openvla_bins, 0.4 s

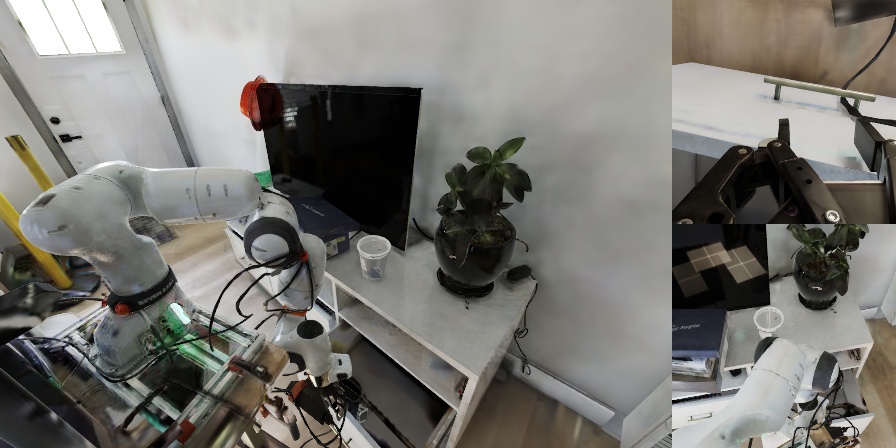R -9 591 857, 16 91 38, -75 -13 65, 52. Camera 1227, -8 -84 -53

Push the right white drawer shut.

173 103 161 164 146 137 151
